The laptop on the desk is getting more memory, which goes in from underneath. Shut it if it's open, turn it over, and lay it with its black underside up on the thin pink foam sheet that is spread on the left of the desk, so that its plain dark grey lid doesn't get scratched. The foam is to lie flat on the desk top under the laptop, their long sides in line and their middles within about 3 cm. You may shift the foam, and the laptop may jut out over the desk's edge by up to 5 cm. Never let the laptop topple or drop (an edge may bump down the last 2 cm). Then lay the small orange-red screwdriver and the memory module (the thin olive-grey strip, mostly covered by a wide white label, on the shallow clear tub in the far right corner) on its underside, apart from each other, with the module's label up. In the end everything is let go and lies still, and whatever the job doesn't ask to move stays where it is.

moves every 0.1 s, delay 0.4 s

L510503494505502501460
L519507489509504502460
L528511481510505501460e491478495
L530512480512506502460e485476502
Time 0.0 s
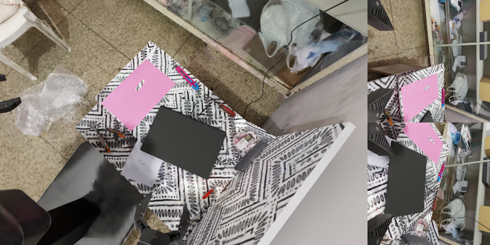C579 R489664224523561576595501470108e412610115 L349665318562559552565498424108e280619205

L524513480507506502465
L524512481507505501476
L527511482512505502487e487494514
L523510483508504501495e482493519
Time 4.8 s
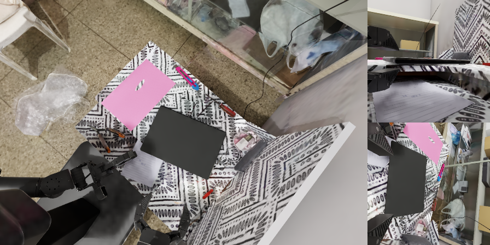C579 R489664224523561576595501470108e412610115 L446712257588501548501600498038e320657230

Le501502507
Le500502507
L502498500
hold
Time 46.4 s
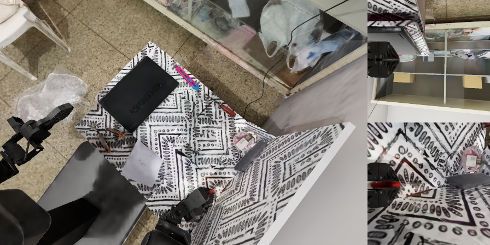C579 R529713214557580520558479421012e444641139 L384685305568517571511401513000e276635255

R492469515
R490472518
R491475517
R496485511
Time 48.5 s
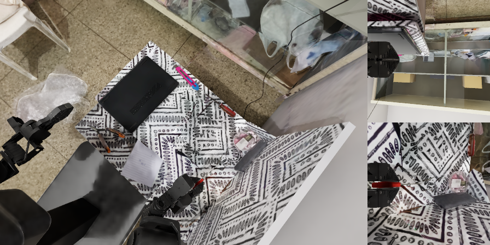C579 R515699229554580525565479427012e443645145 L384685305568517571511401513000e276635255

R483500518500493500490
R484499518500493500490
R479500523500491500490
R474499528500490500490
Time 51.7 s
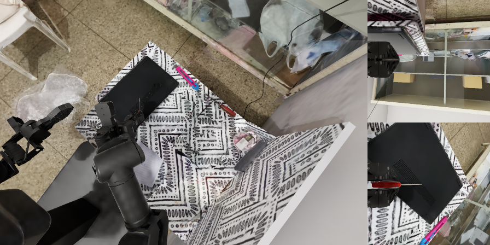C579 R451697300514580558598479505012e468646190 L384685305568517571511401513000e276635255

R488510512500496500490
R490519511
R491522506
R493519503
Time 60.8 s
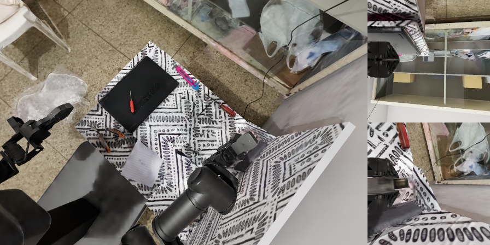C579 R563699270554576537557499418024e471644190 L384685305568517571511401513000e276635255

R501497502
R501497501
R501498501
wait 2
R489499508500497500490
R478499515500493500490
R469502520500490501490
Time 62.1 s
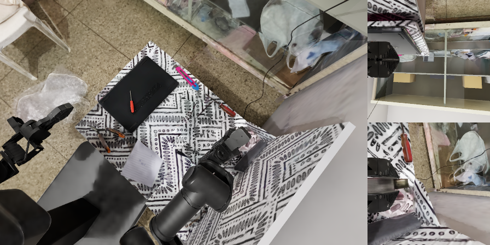C579 R556697276550575543564501424024e469645189 L384685305568517571511401513000e276635255

R479503511500494500490
R479503511499494500490
R473501517499492500490
R468501521500490500490
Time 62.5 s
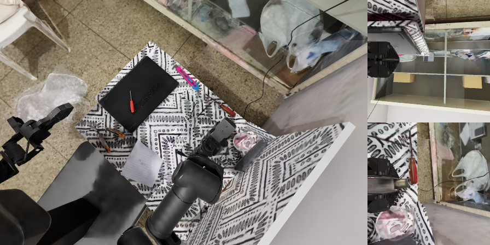C579 R543697285544575549574500433024e468646188 L384685305568517571511401513000e276635255

R481500513500494500490
R481500512500494500490
R474500517500492500490
R468500521499490500490
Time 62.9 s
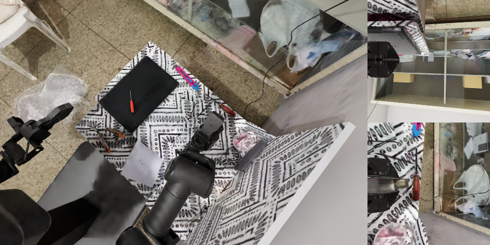C579 R534698291539575553580500441024e467647188 L384685305568517571511401513000e276635255

R481499513499494499490
R482498513500494499490
R475500516500492500490
R469500521500490500490
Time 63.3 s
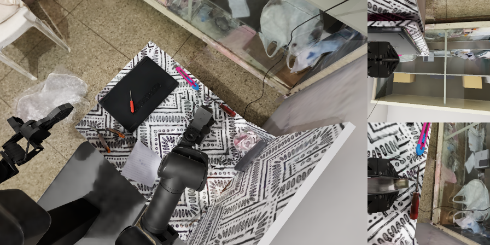C579 R524698298533576557586501449024e467647189 L384685305568517571511401513000e276635255

R482499513500494499490
R482499512500494499490
R475499517500492499490
R469499521500490499490
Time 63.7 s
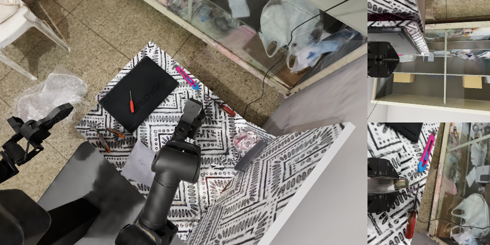C579 R514698304526576560591501459024e467646191 L384685305568517571511401513000e276635255

R482499513500494500490
R482501512499495500490
R475501517499492500490
R466500521500490500490
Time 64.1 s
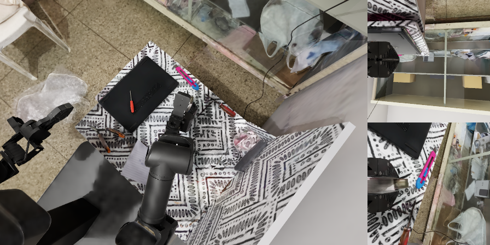C579 R505698311521575563595500469024e467646193 L384685305568517571511401513000e276635255

R482500513500495499490
R481500513500494500490
R475500517500492500490
R469500521500490499490
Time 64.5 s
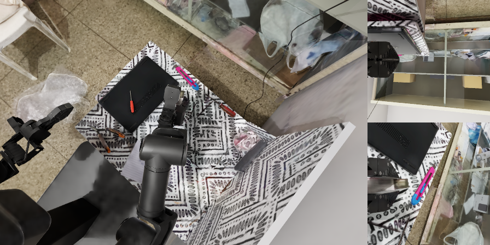C579 R495697317514576564598501478024e468645197 L384685305568517571511401513000e276635255

R480500513500494499490
R481500512500494500490
R475501516500492500490
R469500521500491499490
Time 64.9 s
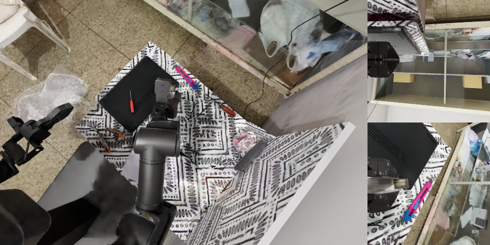C579 R486697324507575565599501488024e468644201 L384685305568517571511401513000e276635255

R481500513500494499490e504493512
R481501513500494500490e504492512
R479505516499493499490
R481503513499495499490
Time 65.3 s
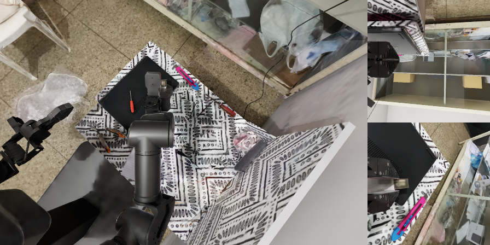C579 R477697330500575566600500499024e468642206 L384685305568517571511401513000e276635255

R485509509500497499490
R489518507500498500490
R489522504
R493519503
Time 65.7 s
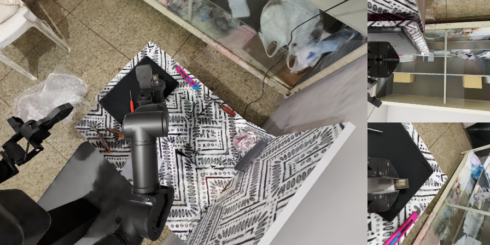C579 R468698336494575566600501508024e468640212 L384685305568517571511401513000e276635255

R497514501e502497503
R498512499e504497502
R503507499499499498525
R502504499499500499525
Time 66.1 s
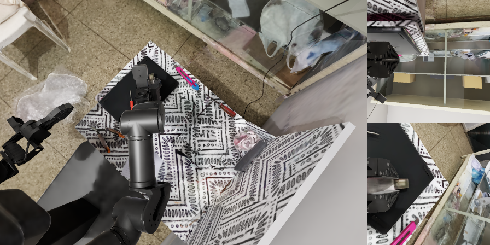C579 R464704339493575566599501510024e466640214 L384685305568517571511401513000e276635255

R501501500500500499521
R501501499500500499509
hold
hold
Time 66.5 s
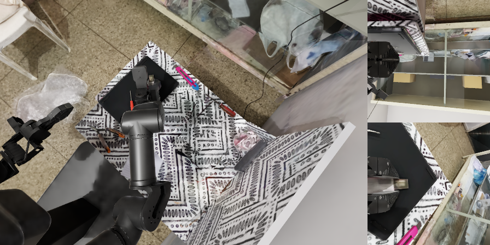C579 R463707339493575565599501511032e466639215 L384685305568517571511401513000e276635255

R500502499
hold
R500490499
R501479499
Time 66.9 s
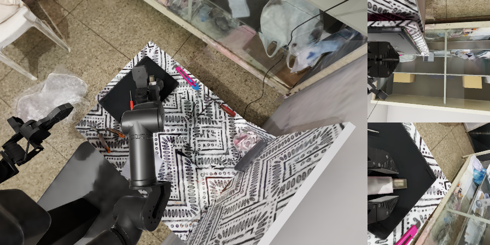C579 R463707340493575565599500511047e466639215 L384685305568517571511401513000e276635255

R503468492
R505463485
R505462478
R504463473
R505470478
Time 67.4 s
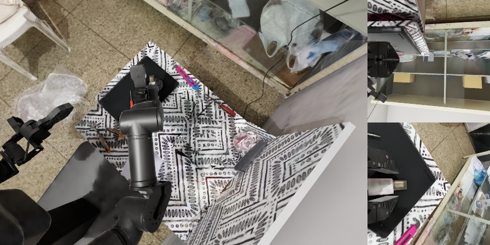C579 R462703338493576565599500511047e467639214 L384685305568517571511401513000e276635255

R504477484
R502488491
R502495498
hold
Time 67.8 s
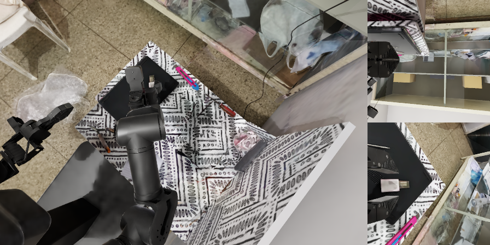C579 R464688329493576565599500511047e472639207 L384685305568517571511401513000e276635255

hold
hold
hold
hold
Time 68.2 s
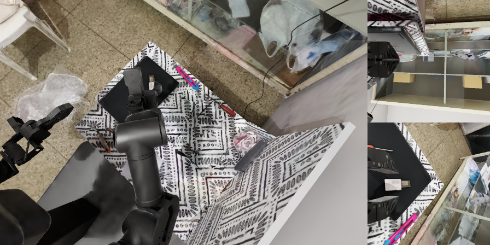C579 R464684326493575565599500511047e473639205 L384685305568517571511401513000e276635255

hold
hold
hold
hold
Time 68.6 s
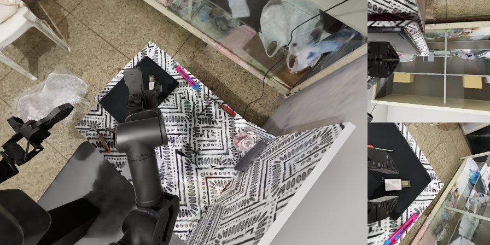C579 R464684326493575565599500511047e473639205 L384685305568517571511401513000e276635255

hold
hold
hold
hold
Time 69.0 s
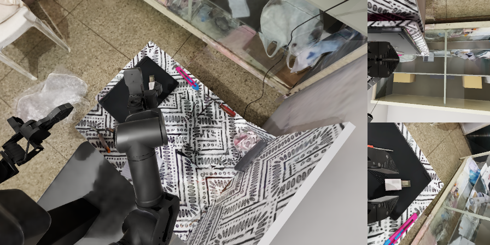C579 R464684326493575565599500511047e473639205 L384685305568517571511401513000e276635255

done
